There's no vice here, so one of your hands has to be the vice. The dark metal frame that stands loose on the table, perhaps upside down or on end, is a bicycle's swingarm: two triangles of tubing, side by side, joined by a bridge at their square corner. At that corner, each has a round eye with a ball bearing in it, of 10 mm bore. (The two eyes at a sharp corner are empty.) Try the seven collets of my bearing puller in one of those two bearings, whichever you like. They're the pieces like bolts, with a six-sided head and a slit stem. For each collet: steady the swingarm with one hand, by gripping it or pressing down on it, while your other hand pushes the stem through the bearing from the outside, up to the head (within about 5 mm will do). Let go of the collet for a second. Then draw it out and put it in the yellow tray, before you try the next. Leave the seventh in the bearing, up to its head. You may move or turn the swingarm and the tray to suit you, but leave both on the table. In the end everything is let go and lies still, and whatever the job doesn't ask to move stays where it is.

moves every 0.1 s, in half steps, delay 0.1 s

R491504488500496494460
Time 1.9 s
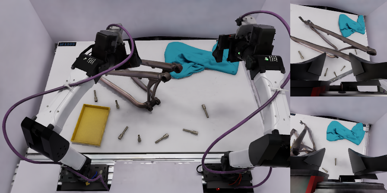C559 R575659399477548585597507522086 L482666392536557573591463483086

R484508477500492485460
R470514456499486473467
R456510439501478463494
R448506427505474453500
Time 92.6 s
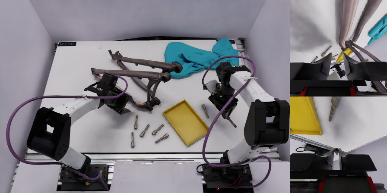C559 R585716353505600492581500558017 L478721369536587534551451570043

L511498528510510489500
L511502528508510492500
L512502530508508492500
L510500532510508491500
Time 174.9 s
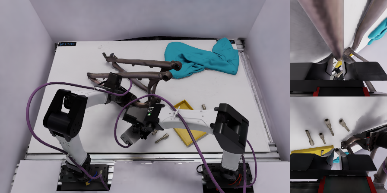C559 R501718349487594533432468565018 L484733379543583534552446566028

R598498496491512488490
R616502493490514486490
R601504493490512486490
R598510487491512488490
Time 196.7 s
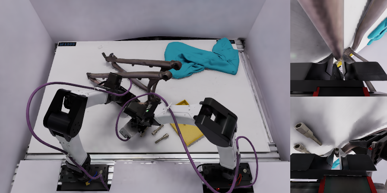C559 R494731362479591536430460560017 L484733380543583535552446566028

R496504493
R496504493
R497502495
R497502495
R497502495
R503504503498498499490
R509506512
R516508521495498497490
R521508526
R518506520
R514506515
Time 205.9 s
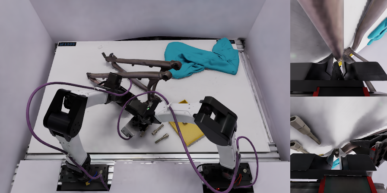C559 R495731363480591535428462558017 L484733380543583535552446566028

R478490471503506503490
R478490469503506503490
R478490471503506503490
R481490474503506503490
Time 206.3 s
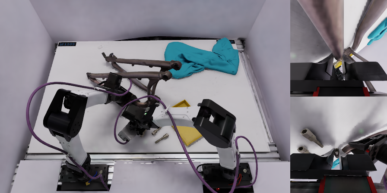C559 R491731359478590537429460557017 L484733380543583535552446566028

R484490479503506503490
R490490486504506501490
R493490489504506501490
R493490489504506501490
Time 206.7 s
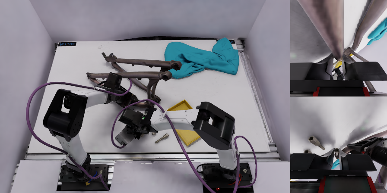C559 R488730355476590537429458557017 L484733380543583535552446566028

R493490487504506501490
R496490491504506501490
R499490494504506499490
R502492500504506499490
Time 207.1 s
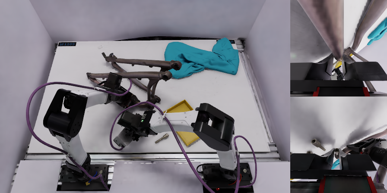C559 R487730353475589538430456557017 L484733380543583535552446566028

R505492503503506497490
R505492503501506498490
R505492503501506498490
R504494501
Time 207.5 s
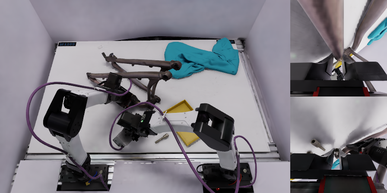C559 R486729353474589539431455557017 L484733380543583535552446566028

R508500498
R510504498
R507506496
R506504499
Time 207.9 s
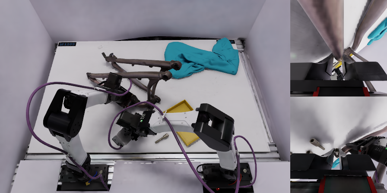C559 R487728353476588540432455558017 L484733380543583535552446566028

hold
hold
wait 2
R502484493500500498490
R507468486497502497490
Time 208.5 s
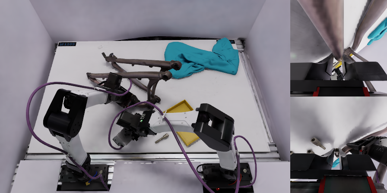C559 R487729353477589540432456558017 L484733380543583535552446566028

R535452483492508492490
R561440480489514488490
R591442483484520486490
R604448488481524484490
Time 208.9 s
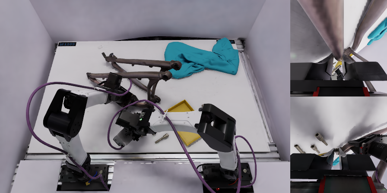C559 R491724351482591538431461561017 L484733380543583535552446566028

R609460489480524485490
R613478492475526484490
R617488489475526484490
R620496484473526482490
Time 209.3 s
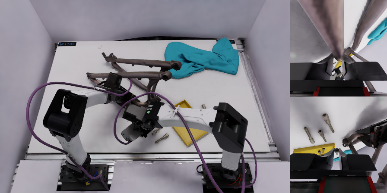C559 R503717351492594534437469571017 L484733380543583535552446566028

R596504482478520485490
R599516477475520484490
R603524476473522484490
R615530475471524483490
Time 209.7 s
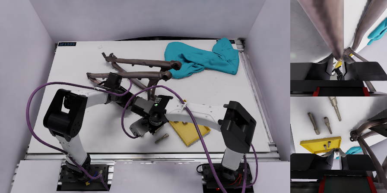C559 R515715351500596528443477579017 L484733380543583535552446566028

R594522478476520486490
R583534470476520486490
R574548465476520488490
R577558462474524486490
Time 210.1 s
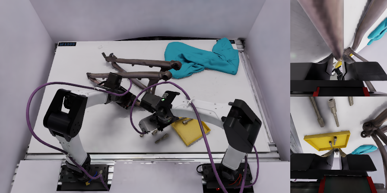C559 R526718351508598520450486586017 L484733380543583535552446566028

R562546468479520489490
R543544475484516494490
R532548473484510494490
R530554472484510494490
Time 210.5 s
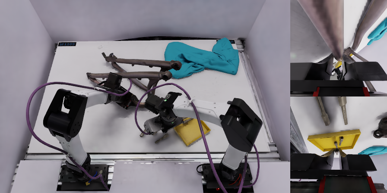C559 R533723349513598514457493590017 L484733380543583535552446566028

R528554474486510493490
R526550479486510493490
R524546480486508495490
R522544480486506495490
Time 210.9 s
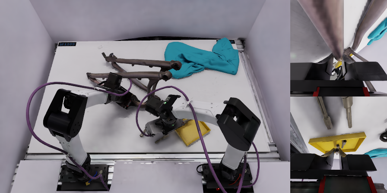C559 R534727347514598512459495591017 L484733380543583535552446566028

R524542480488506495490
R524544480488504495490
R524540480488504495490
R524534480488504495490
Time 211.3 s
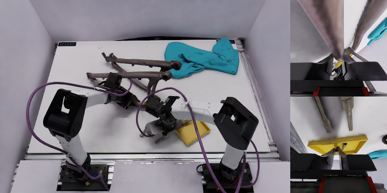C559 R534730347514598512460495591017 L484733380543583535552446566028

R522528480488504495490
R522524480486504495490
R524524480486504493490
R526524479486504493490
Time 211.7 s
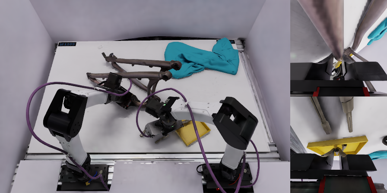C559 R534731348514598512460494591017 L484733380543583535552446566028

R524522481488504493490
R517512485493502496490
R506504492
R503498495
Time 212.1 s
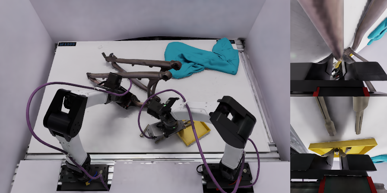C559 R537734346517598507461500592017 L484733380543583535552446566028

hold
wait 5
R500498500500500500514
R500498500500500500511
R498498500500500500510
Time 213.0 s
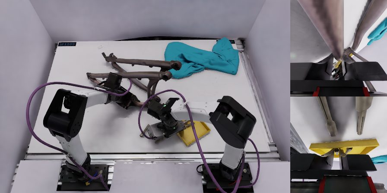C559 R537735345517598506461501592022 L484733380543583535552446566028

hold
R496498501
R497498503
R497492503
R497486503
R497474503
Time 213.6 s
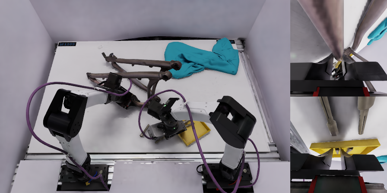C559 R537734345518598506462502592028 L484733380543583535552446566028

R495462503
R487452505503498505515
R481444505503496505515
R465438499505488505511
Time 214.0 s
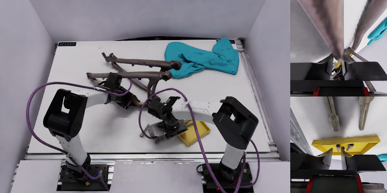C559 R538731344518598506462502592036 L484733380543583535552446566028

R450432492505480505500
R428442483505470503500
R414454479505464503500
R415466482504464501500
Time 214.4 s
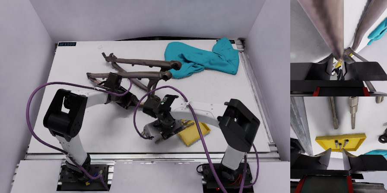C559 R530722343514599509454499589042 L484733380543583535552446566028

R414488485501462498500
R415506489500462492500
R408514488500460492500
R431512495500468494500
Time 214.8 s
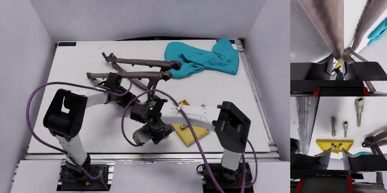C559 R517719339512599511440498580042 L484733380543583535552446566028

R428514494501468496500
R426516494501466496500
R414518493501462496500
R433518495501468496500
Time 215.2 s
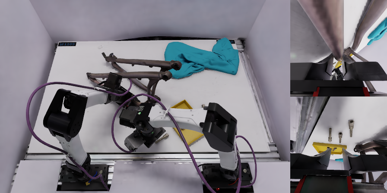C559 R507721338511599512430499572042 L484733380543583535552446566028

R445520495501470496500
R454518499501474498500
R450520498501474498500
R450520496501474498500
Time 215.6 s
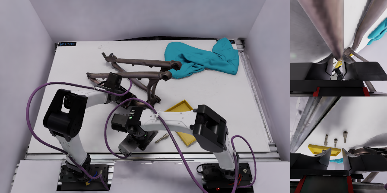C559 R499723336511599512423501563042 L484733380543583535552446566028

R456518497502478500500
R463518499502482500500
R468518502502484500500
R466520503502484501500
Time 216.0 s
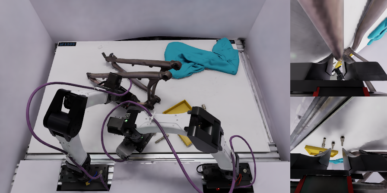C559 R496725335511599512419502558042 L484733380543583535552446566028

R467524500504486501500
R465524501504486501500
R467520500504486501500
R470516504503488503500
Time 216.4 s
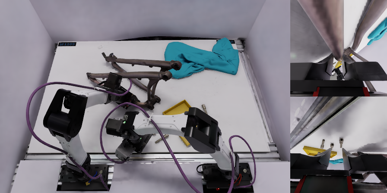C559 R494728335512599512417503555042 L484733380543583535552446566028

R472510505503490503500
R475508506503492505500
R475506506505492503500
R477508506505492503500
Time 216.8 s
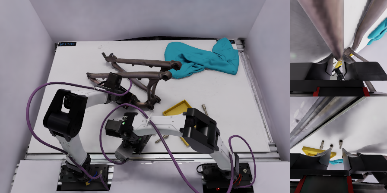C559 R493728335512599513416503554042 L484733380543583535552446566028

R479506505503492503500
R486506502
R492502502
hold
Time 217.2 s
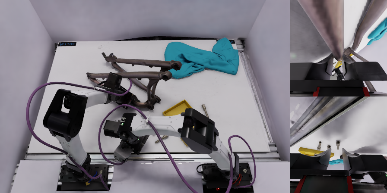C559 R491729335510599514414501551042 L484733380543583535552446566028

hold
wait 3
R502512500500502498500
R502522501
R500528502500504500500
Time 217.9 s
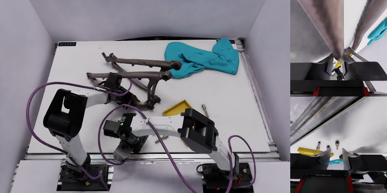C559 R490730336509599514414501551042 L484733380543583535552446566028

R500522502
R504520501
R509524502
R513528501499506496500
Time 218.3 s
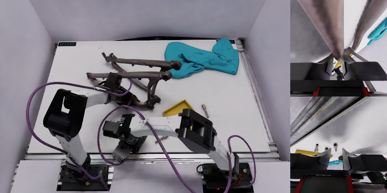C559 R488732336508599515414499551042 L484733380543583535552446566028

R516530500499506494500
R518530499499506494500
R518528499499506494500
R519522501499506496500
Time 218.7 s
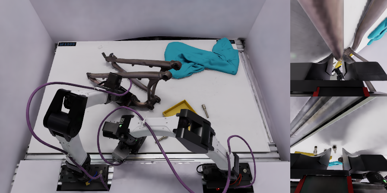C559 R488734336508599515414499551042 L484733380543583535552446566028

R519518501499506496500
R521514501499506496500
R520512499499506494500
R520512499499506494500
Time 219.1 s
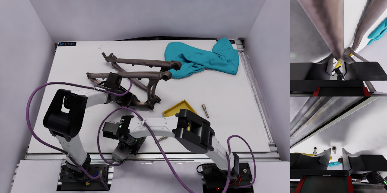C559 R488735336507599515414499551042 L484733380543583535552446566028

R522512498499506494500
R520512499499506494500
R516508500
R507502502
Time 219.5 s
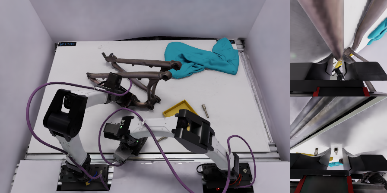C559 R490736336510599514414501552042 L484733380543583535552446566028

hold
hold
R502500500500500500460
R502500500500500500460
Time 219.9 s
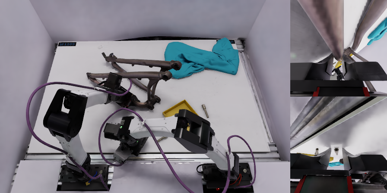C559 R490737336510598514415501553036 L484733380543583535552446566028

R502500500500500500471
R500498500500498500484
R500498500500498500484
R500498500500500500484
R500490500
R500480500
R500466502
R499452502500498500490
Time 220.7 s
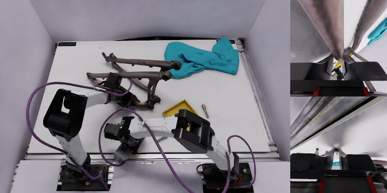C559 R490737336511598514415502553017 L484733380543583535552446566028

R494432516502490508490
R486412533503482514490
R480404559506470523490
R477398578509462529490
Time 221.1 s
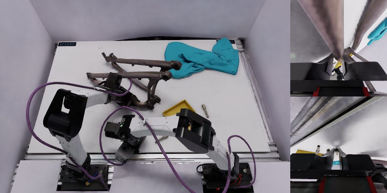C559 R492734337512598514414503550017 L484733380543583535552446566028

R476416568509464527490
R490456550510464524490
R502492531510466522490
R502502516506472517490
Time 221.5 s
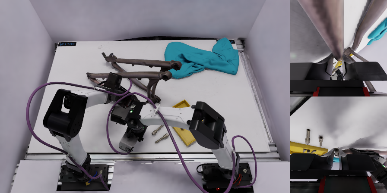C559 R493726347501599517408494540017 L484733380543583535552446566028

R487496522507478521490
R471486530508484525490
R475488531508488523490
R482486525507490519490
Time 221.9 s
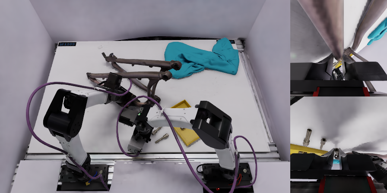C559 R498731348499598518405493532017 L484733380543583535552446566028

R479482522507490519490
R476478520505490519490
R475474523504492517490
R473474525504494517490
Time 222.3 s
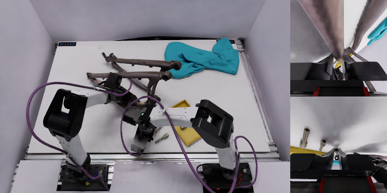C559 R499734351498598519405492530017 L484733380543583535552446566028

R475474525504494516490
R476476519504494516490
R476476512503494514490
R476476510503494512490
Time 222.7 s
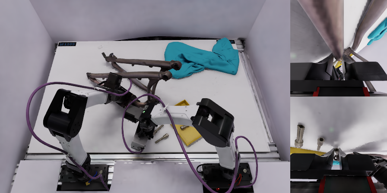C559 R499734353496598519405490530017 L484733380543583535552446566028

R478474510503494512490
R478474510503494512490
R478474510505496511490
R480474509505496511490
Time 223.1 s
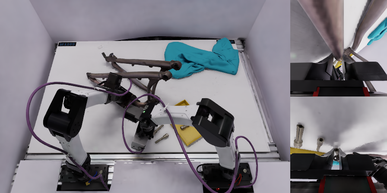C559 R499735353495598518405490528017 L484733380543583535552446566028

R481476507505498511490
R485480506504498507490
R490488502
R496496501
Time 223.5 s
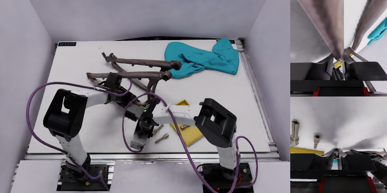C559 R496732354490597520405485527017 L484733380543583535552446566028

hold
hold
R496500501
R494500501500500502490
R500502502
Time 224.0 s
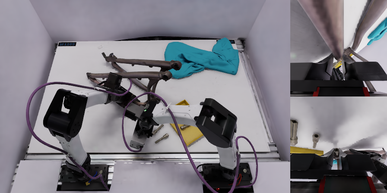C559 R496731354489597521405484527017 L484733380543583535552446566028

R505506505
R508506506500500498490
R508506508
R510506508
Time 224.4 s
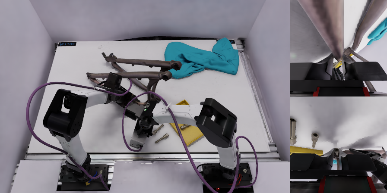C559 R496731355489597521405484527017 L484733380543583535552446566028

R510506508
R510506508
R512506507499500496490
R513506509
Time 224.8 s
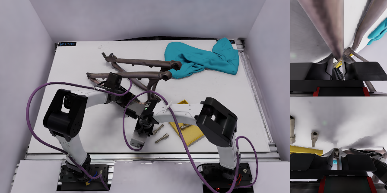C559 R496731356489597521405484526017 L484733380543583535552446566028

R515506509
R515506509
R515506509
R515506509499504496490
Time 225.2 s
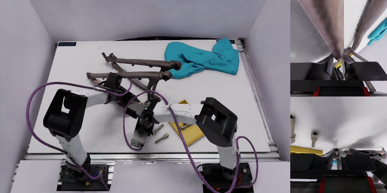C559 R496731356489597520405484526017 L484733380543583535552446566028

R517506508499506496490
R516506506499510496490
R516506504500512498490
R514504505500516498490
